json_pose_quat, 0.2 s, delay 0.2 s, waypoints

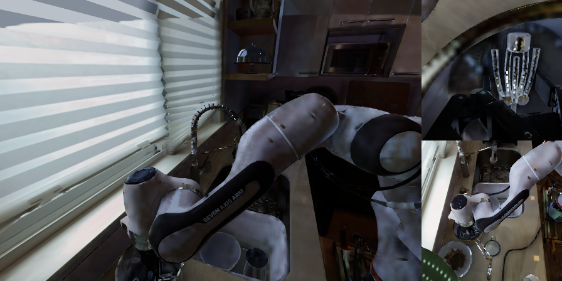R 603 284 273, -1 1 -100, -53 85 2, 59. Camera 322 528 836, 40 -84 -37, -90 -43 0
{"arm": {"position": [0.603, 0.284, 0.273], "rotation": [0.004, 0.273, -0.962, -0.008], "gripper": 0.059}}

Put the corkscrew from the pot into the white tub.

{"arm": {"position": [0.608, 0.287, 0.269], "rotation": [0.001, 0.270, -0.963, 0.000], "gripper": 0.058}}
